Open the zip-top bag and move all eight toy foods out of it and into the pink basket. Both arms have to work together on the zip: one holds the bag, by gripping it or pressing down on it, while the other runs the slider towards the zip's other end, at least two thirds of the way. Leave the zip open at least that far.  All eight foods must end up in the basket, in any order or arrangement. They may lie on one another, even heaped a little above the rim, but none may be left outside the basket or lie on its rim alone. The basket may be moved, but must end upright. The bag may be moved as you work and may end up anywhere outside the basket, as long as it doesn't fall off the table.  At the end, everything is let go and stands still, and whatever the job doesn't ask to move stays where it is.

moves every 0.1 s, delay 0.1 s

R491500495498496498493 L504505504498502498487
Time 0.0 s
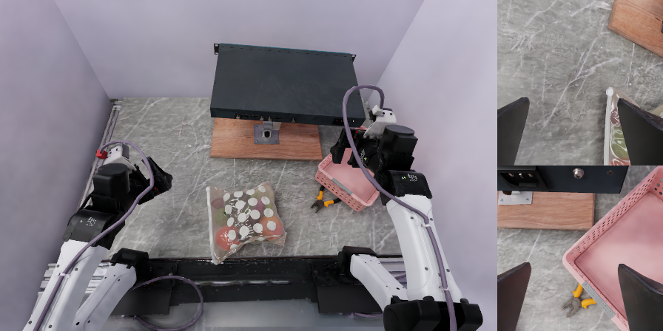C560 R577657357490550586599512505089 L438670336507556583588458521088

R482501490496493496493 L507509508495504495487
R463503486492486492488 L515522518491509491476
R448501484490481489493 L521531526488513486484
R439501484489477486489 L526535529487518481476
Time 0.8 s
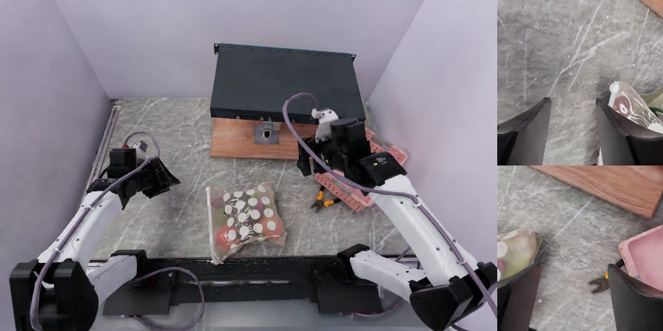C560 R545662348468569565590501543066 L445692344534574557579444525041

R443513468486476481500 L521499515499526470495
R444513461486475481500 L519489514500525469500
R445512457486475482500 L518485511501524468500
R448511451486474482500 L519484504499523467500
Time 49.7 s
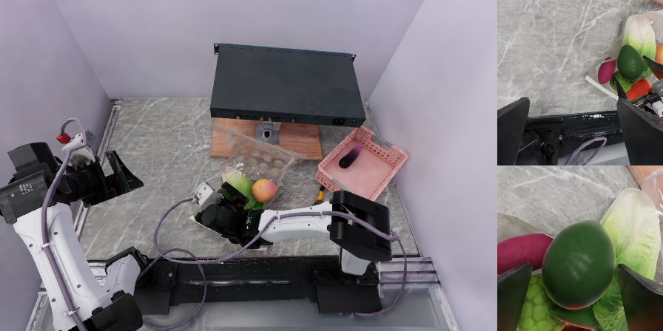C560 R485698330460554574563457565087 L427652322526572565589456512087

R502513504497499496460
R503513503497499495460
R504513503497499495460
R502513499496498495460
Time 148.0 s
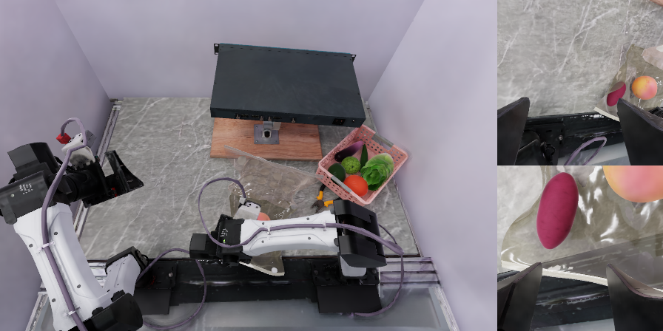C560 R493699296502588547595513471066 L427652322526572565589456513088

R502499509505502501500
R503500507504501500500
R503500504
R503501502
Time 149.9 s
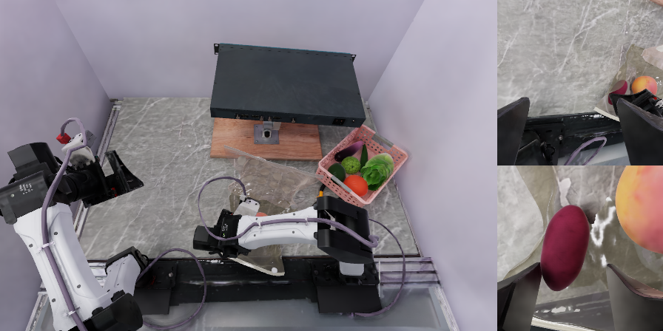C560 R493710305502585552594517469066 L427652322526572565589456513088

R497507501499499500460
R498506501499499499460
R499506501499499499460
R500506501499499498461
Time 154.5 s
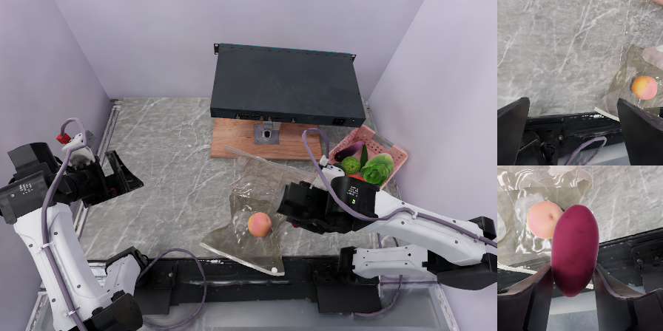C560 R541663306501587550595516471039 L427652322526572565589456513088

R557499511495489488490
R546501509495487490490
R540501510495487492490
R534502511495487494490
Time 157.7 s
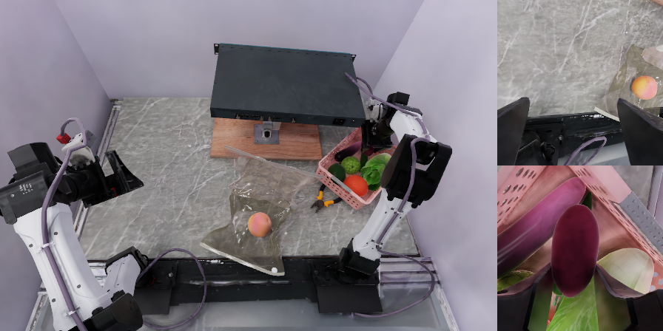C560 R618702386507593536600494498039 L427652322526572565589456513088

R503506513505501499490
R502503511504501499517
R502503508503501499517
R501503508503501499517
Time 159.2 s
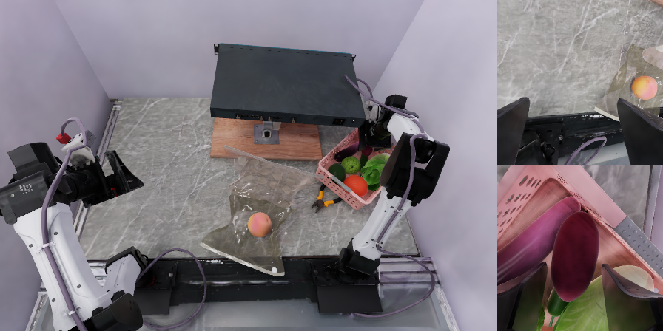C560 R619704389508591540600492497055 L427652322526572565589456513088

R498447492
R502430488504503498500
R504421480506505497500
R506416461508512497500
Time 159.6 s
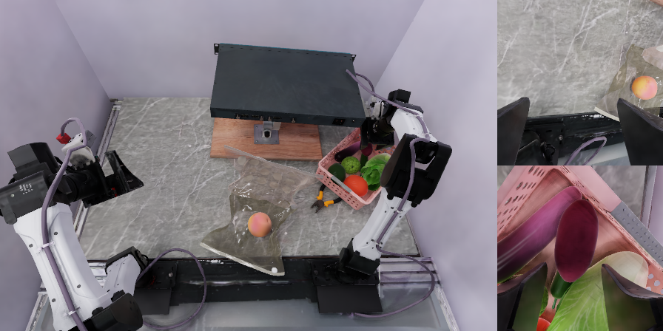C560 R619697387508592538600493496055 L427652322526572565589456513088

R509415448509517496500
R507421435508519496500
R503432424504518497500
R492444421501513498505
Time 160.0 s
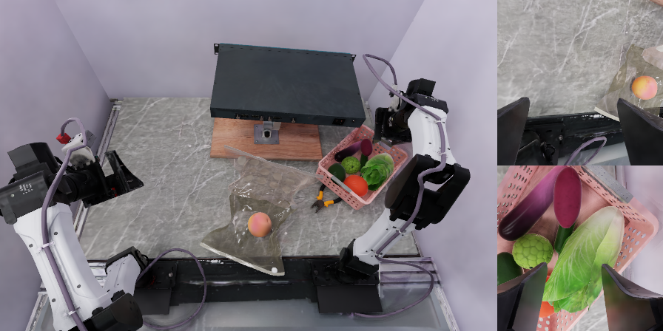C560 R619673375516587546598491484055 L427652322526572565589456513088

R482453421498508499505
R471461420496502501510
R463466420495497501507
R452475422494491502511
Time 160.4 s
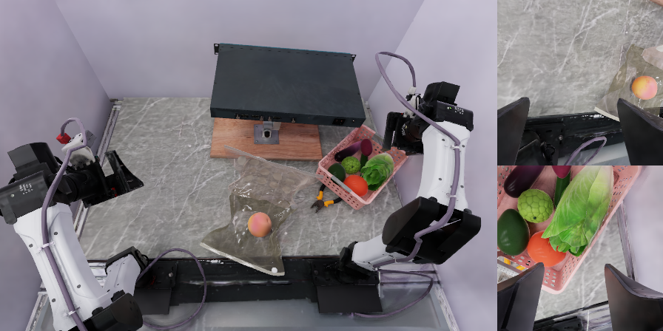C560 R613658355520586547597490477064 L427652322526572565589456513088

R444482424493485503507
R435491430492479503511
R432497433491476502507
R434504441491475501509
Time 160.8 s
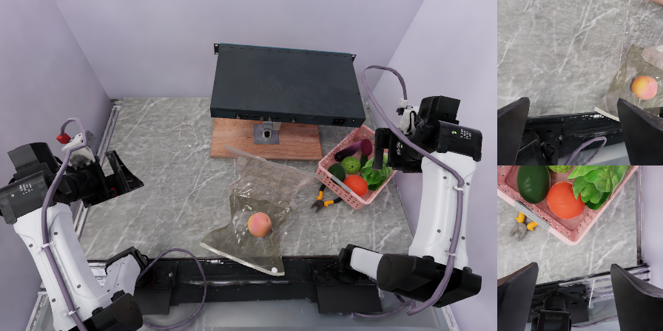C560 R597651335513587548599491491076 L427652322526572565589456513088

R440508448491477500505
R451511457493482498507
R461512464494486496500
R467512470496489495505
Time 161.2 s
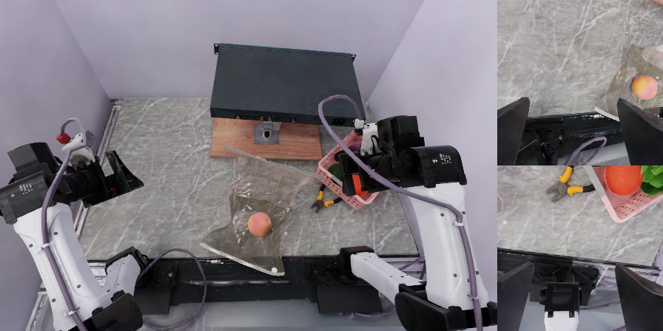C560 R575653322497590544597492523084 L427652322526572565589456513088

R471511474498491494500
R471512477500492494500
R471514480501492494500
R466518482503491494500
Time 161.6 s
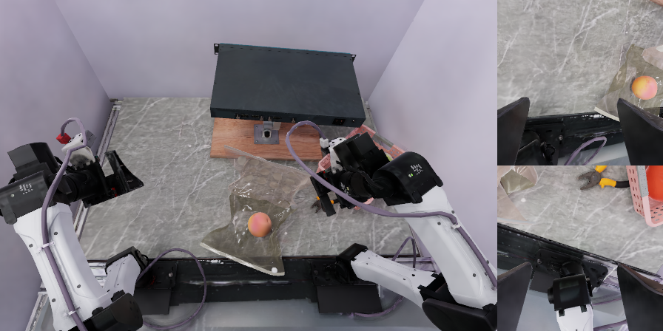C560 R561657314492591540590490543087 L427652322526572565589456513088

R462521485505490495500
R450528489508487497500
R442533493511485500500
R438540499512486504500
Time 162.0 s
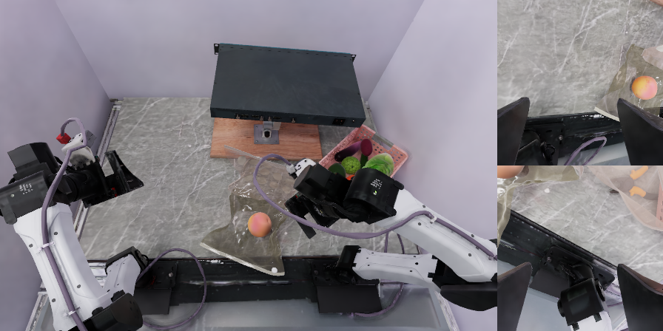C560 R548666306489592538578484561087 L427652322526572565589456513088

R435542503513486508500
R441539509513490512500
R444536513513491514500
R454529515511494514500
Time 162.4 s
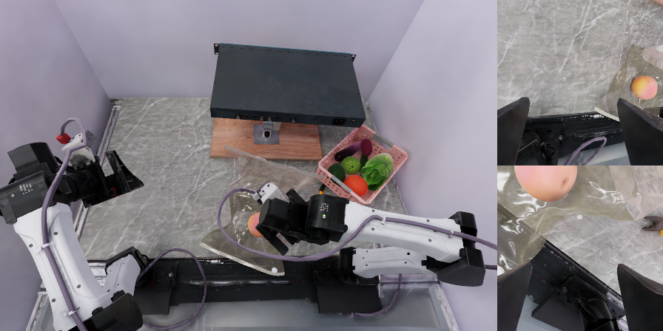C560 R532682303482590540567481572087 L427652322526572565589456513088

R462523516510496513500
R471514516509497511500
R477510515508498508500
R485503513507498506500
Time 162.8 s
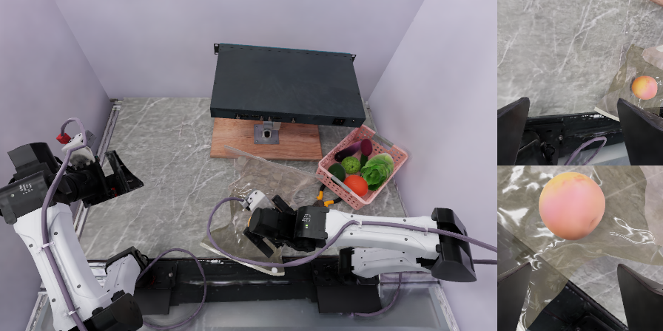C560 R522693305472585543566484574087 L427652322526572565589456513088

R491498511506499503500
R496495509506500502500
R498494508505500501500
R500495508505500500500
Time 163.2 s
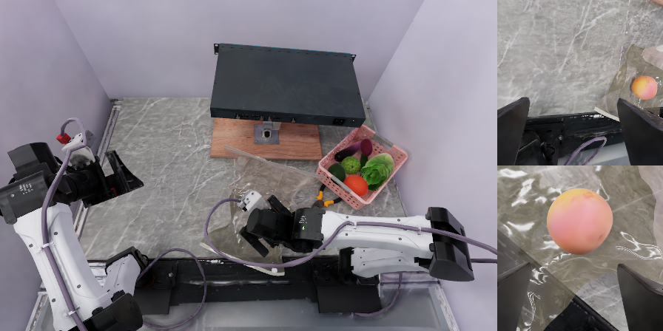C560 R519694306468583545565485574087 L427652322526572565589456513088

R501495507504500500500
R502496506504500500500
R501497505
R501497503
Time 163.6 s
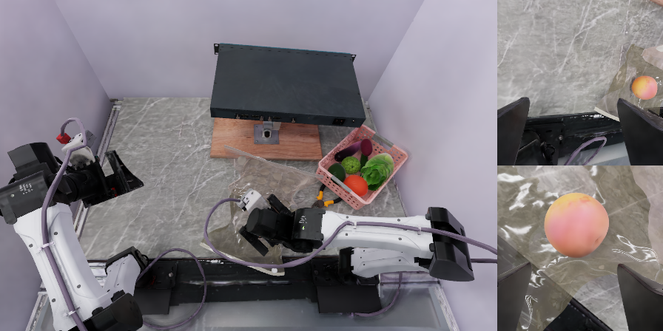C560 R519694307468582547565483574087 L427652322526572565589456513088

R501498502
hold
hold
hold
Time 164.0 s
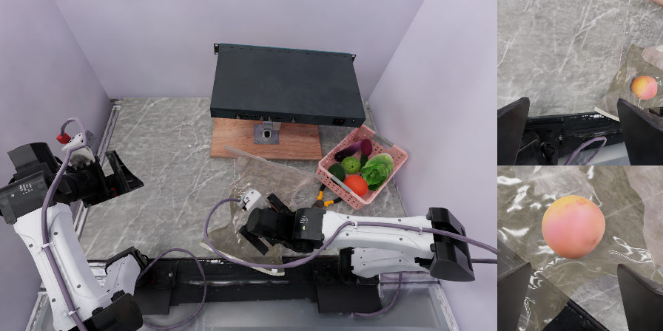C560 R519693308467581548565482574087 L427652322526572565589456513088

hold
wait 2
R498507502
R496514504
R494522508
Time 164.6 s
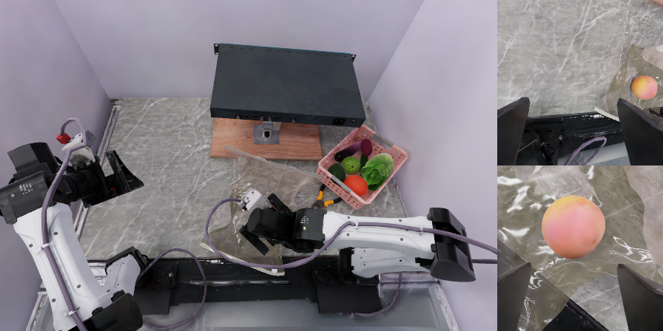C560 R519693308467581548565482574087 L427652322526572565589456513088

R491528511
R489529513
R486526512
R484523511
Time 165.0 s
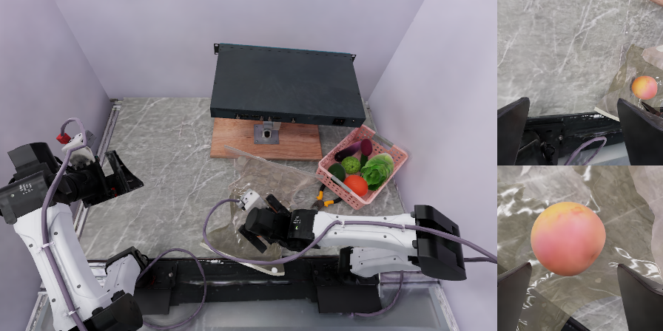C560 R519701312470582549565480573087 L427652322526572565589456513088

R482521511498498502500
R484519509498498502500
R486517508498498502500
R490511504498498502500
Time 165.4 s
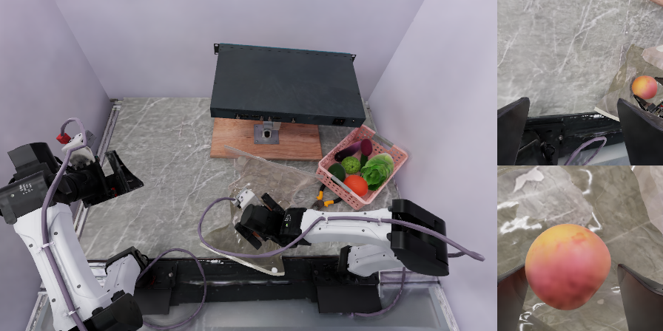C560 R516707315470581550566480573087 L427652322526572565589456513088

R492507502498498502500
R495505499498498501460
R496505498498499500460
R498506498497499500460
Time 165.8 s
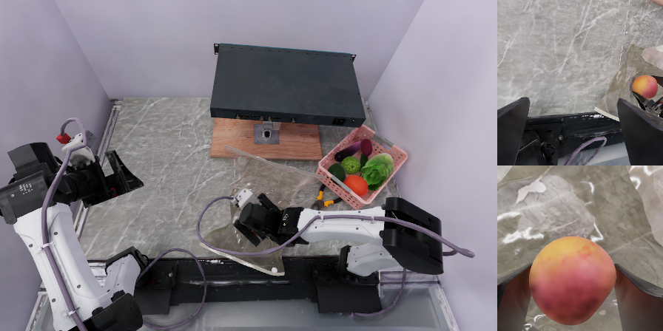C560 R514708317468580550566481573076 L427652322526572565589456513088

R499506498497499500460
R498505497497499500460
R498504498498499500460
R499495497
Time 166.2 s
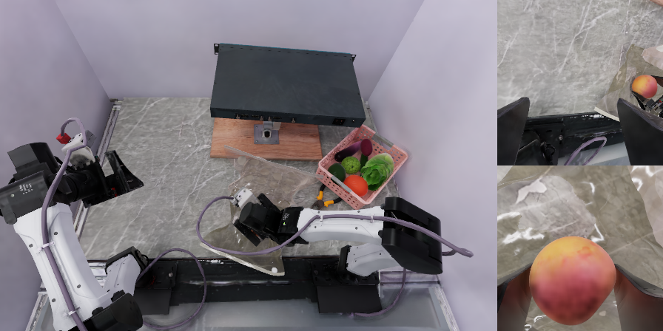C560 R514709317468581549565481573076 L427652322526572565589456513088

R500486496
R501474495
R502463494
R502451494
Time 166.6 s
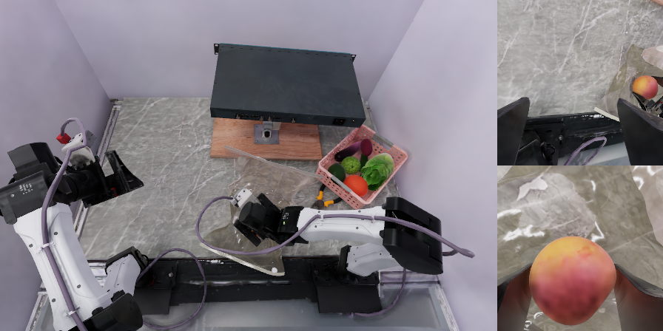C560 R514708316468582548564481574076 L427652322526572565589456513088

R501444495
R503450496
R505460495
R507475495
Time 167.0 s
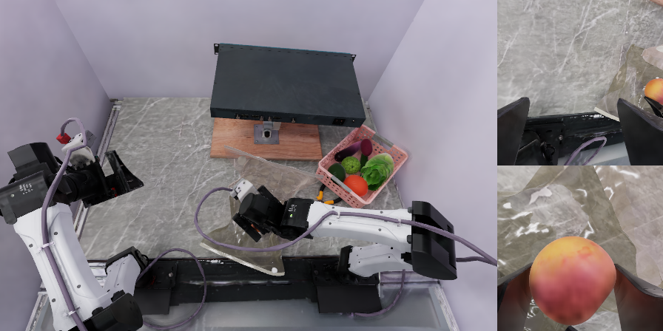C560 R513694316466581548565483574076 L427652322526572565589456513088

R506484495
R504487496
R501486497
R499485497
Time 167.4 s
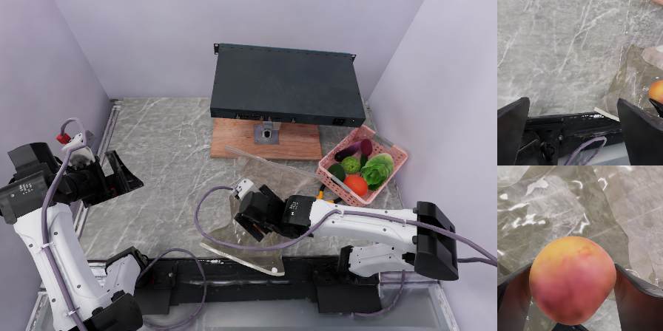C560 R515692315470583547564481575076 L427652322526572565589456513088

R498485498501501503490
R497486499501501503490
R498490500
R500496501
